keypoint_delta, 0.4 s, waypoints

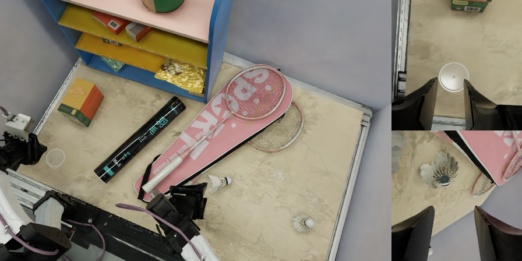R 22 933 86, 20 76 61, -1 -62 78, 50. L -503 912 233, 21 71 67, 96 -1 -29, 32. Camera 1047, 0 95 30, 100 0 0

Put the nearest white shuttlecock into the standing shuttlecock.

R447481499526512421461566441 L500500500504500499496500502
